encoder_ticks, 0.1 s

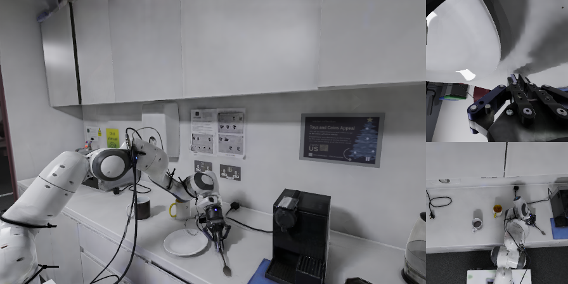R joints -11 40 -7 -85 -36 99 127, 548 -333 19, -49 -52 -70, 75 -66 -3, 12. Camera -102 -773 562, 80 58 -14, 58 -81 -1
1923,2502,1964,1081,1642,3178,3493,12

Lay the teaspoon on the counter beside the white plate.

1925,2523,1960,1113,1642,3170,3505,0
